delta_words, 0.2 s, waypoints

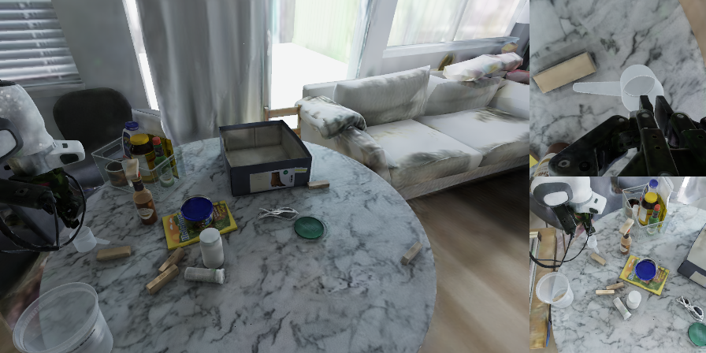R -478 488 483, -1 100 0, -98 -1 20, 11. Camera 577, 0 58 81, 100 0 0

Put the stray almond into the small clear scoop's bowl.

R right 1 down 5 away 1 ccw 1 close 11
